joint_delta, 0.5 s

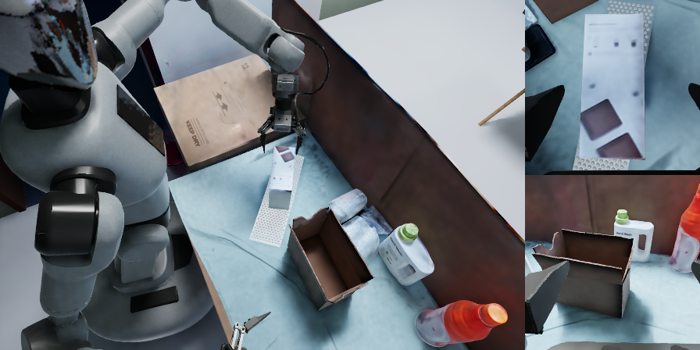R joints -91 72 102 118 24 -30 -81, 302 -437 324, 88 40 -26, 41 -91 -1, 98. L joints 142 45 -98 -96 -46 13 58, 428 59 200, -16 -51 -84, -95 31 -1, 98. Camera 247 -478 1005, 12 50 -86, 97 -23 0

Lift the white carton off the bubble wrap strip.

L511524500526504490506500
